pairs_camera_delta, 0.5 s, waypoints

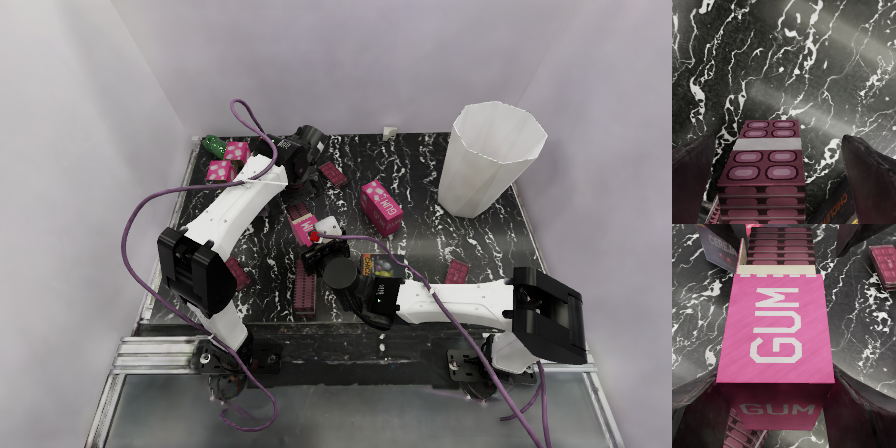R -49 41 726, -47 -66 58, 87 -43 22, 54. L -104 -57 793, -20 8 98, 89 -40 22, 84. Camera 850, -2 -51 -86

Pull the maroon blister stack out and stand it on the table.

R: position x=+0 y=+0 z=-1 rotation rx=-0.2 ry=+0.4 rz=-0.1 grip=-40 | L: position x=-1 y=+12 z=+8 rotation rx=+0.1 ry=-0.9 rz=-0.1 grip=+1
